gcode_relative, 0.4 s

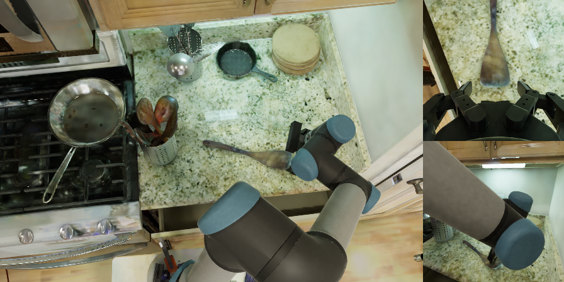R 484 -261 71, 10 25 -96, 93 -37 0, 85. Camera 101 50 1227, 38 -4 -93, -12 -99 0

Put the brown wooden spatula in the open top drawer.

G91 G1 X4.4 Y9.8 Z-32.9 A0.0 B0.0 C0.0 S84.7
